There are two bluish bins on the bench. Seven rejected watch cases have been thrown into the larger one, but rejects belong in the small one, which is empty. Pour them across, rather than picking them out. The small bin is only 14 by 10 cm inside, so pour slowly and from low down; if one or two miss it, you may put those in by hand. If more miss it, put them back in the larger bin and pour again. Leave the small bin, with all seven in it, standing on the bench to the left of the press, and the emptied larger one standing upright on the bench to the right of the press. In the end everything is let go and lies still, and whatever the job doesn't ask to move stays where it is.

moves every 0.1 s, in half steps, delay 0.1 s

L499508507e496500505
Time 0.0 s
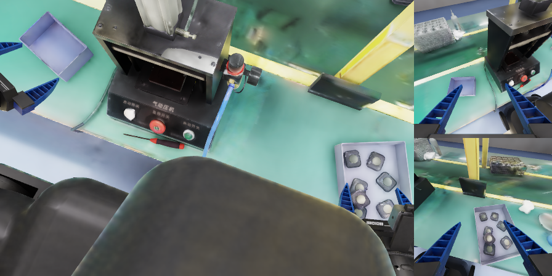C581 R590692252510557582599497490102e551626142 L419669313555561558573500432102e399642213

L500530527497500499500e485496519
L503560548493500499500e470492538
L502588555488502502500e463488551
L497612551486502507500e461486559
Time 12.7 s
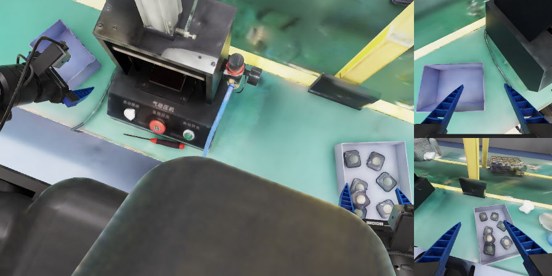C581 R590692252510557582599497490102e551626142 L421721324544580540566501425100e390641234

L503516501
L504506503500498500460
L504504500500498500460
L504500500500500500460
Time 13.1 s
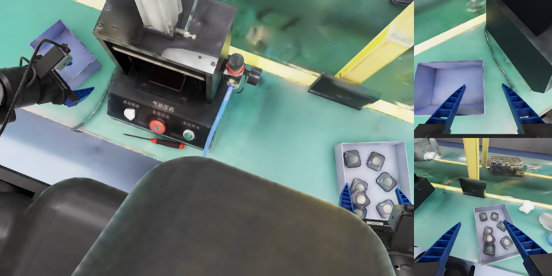C581 R590692252510557582599497490102e551626142 L421723324544580540567500426068e391642235

L504502498500500500460
L502500499500500500460
L502500499500500500461
L502500499500500500476
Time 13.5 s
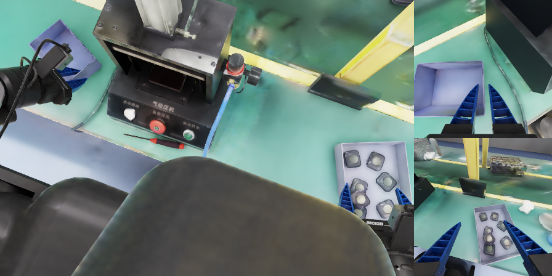C581 R590692252510557582599497490102e551626142 L421723324544580540567500425005e391642235

L500502500500500500494
hold
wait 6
L500494500
L500488500
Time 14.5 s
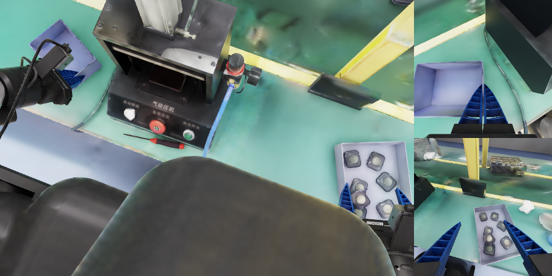C581 R590692252510557582599497490102e551626142 L421723324544580540567500426002e391642235

L500484500
L496482502
L496488502
L498494501
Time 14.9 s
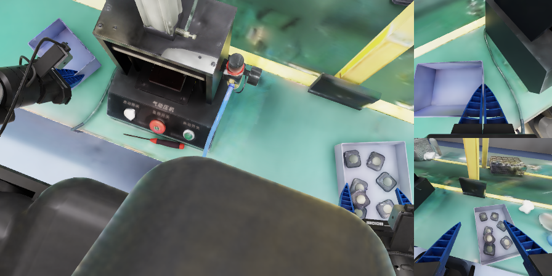C581 R590692252510557582599497490102e551626142 L421720324544580540567500426002e391641234

L500496500
L498496501
L498496501
L498496501
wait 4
L500488500
L500476500
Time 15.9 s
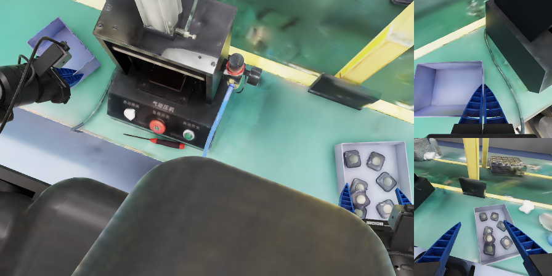C581 R590692252510557582599497490102e551626142 L421719324544580540567500425002e389639233

L501450479499506498498
L501430459498514496498
L503426433496522497498
L508430412495526496498
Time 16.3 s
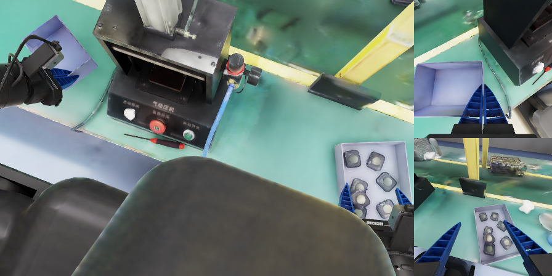C581 R590692252510557582599497490102e551626142 L423706316550580534559498419002e385633229

L521438401493528495498
L532446402492530493498
L546452402493532490498
L550458402493530490498
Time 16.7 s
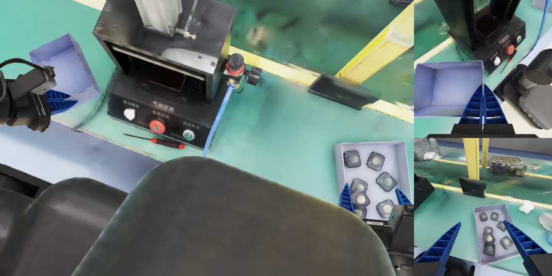C581 R590692252510557582599497490102e551626142 L430694295561578517539490408002e382624220

L556462401490530489498
L559462401490532489498
L570458418493534486498
L582452432493536483498e478470527
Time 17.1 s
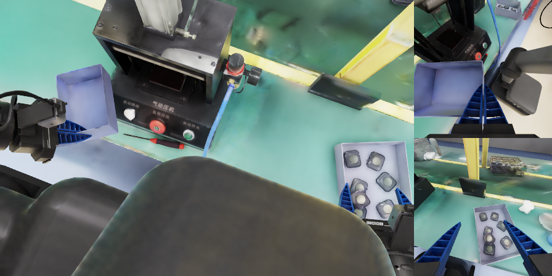C581 R590692252510557582599497490102e551626142 L443685275569572497515482403002e381619218

L595448448495538482498e471476558
L597446456495540482498
L601442468498540479498
L602440471500540478498
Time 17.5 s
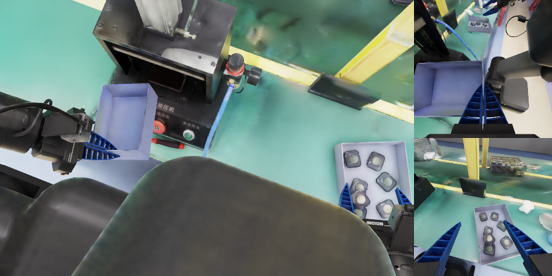C581 R590692252510557582599497490102e551626142 L463674266574562474484478404002e378618231

L603442473501540479498e503518618
L604442470501540479498e516520629
L604454466501536481498
L609464463503532485498
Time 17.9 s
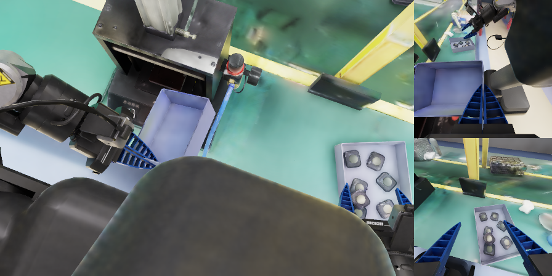C581 R590692252510557582599497490102e551626142 L484663260572551454456482412002e382625253

L612490464504524491498
L615512465506518495498
L608538469507512501498
L602554474508506507498
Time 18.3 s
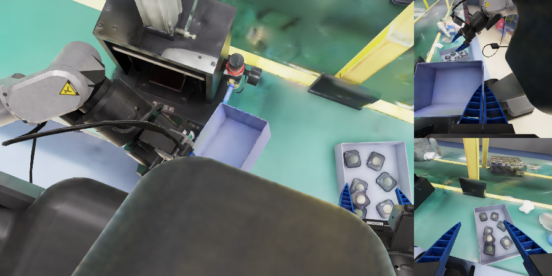C581 R590692252510557582599497490102e551626142 L506666253567552447446486417002e398638269

L596568481510502511498
L593576488513500511498
L585584494515494515498
L580586499515492515498
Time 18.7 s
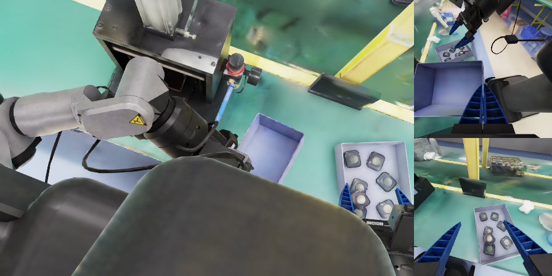C581 R590692252510557582599497490102e551626142 L525683252563564455450489414002e418649274

L579588500516492514498
L577592500517490516498
L572594499519490515498
L567596499518490513498
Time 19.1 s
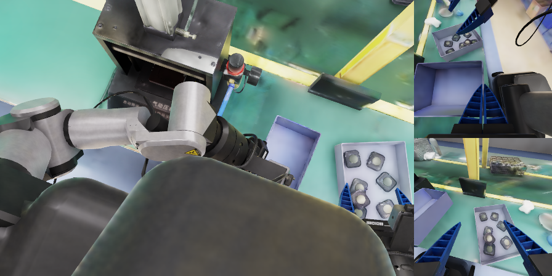C581 R590692252510557582599497490102e551626142 L540703254558576469458495409002e434655271

L550588496514494509498
L533578494509496504498
L516560496
L505544493e510498506
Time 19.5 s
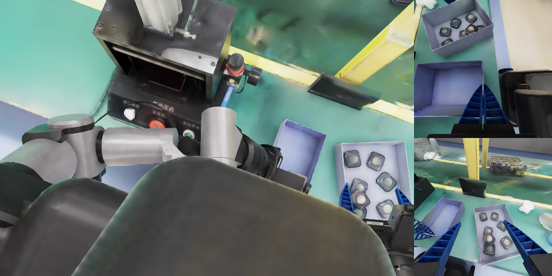C581 R590692252510557582599497490102e551626142 L548719254555580478462500407002e444658267

L503528496e506492515
L500518500
L502508499
L500506500
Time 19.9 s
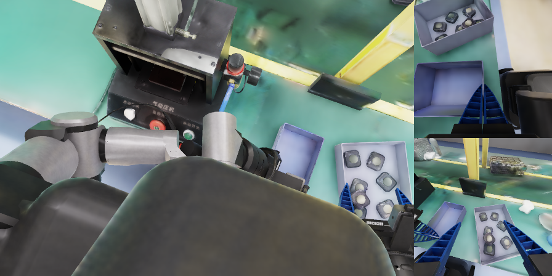C581 R590692252510557582599497490102e551626142 L548722254556580477462500407002e444658268

L500506500
L500506500
L500506500
L500506500
L500506500
L500506500
L500506500
L500506500
L500506500
L500506500
L500506500
L500506500501500502522
L500506500501500502522
L502500499502502499515
L504498498
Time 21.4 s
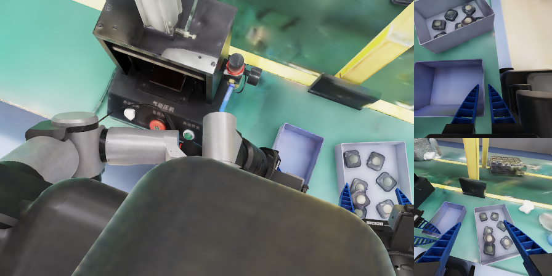C581 R590692252510557582599497490102e551626142 L548723254555580477462500408023e444658268

hold
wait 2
L501484502
L499470503
L487440514
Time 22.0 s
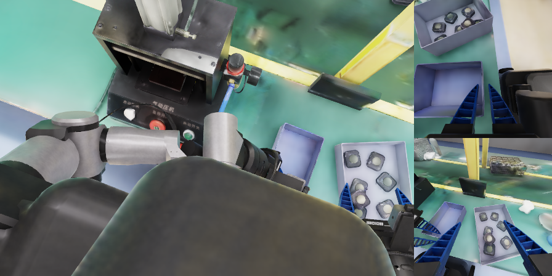C581 R590692252510557582599497490102e551626142 L548720253555580477461501408023e443657269

L475418522
L454410529500502500500
L432416529498504501500
L408432535499506503500
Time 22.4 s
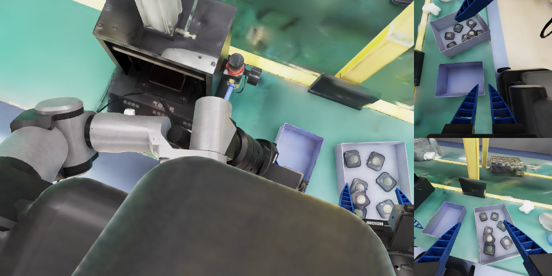C581 R590692252510557582599497490102e551626142 L539703257554580475460499408023e435653275

L395440537501508502500
L386450537502506504500
L385456535502506504500e393430529
L383464539501506506500e392418522
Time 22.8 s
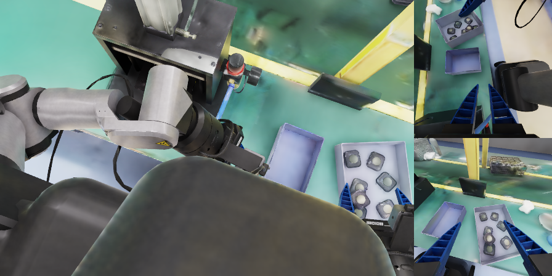C581 R590692252510557582599497490102e551626142 L516691263551581472454498411023e416642281

L381468544503504505500
L382470546505502506500
L380476547505502509500
L383474548507502510500
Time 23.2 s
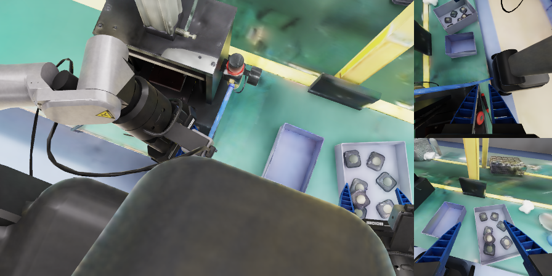C581 R590692252510557582599497490102e551626142 L492685272547584471450498413023e396623281

L382472550508500511500
L389470547509500513500
L392470548510500515500
L422476532508500511500
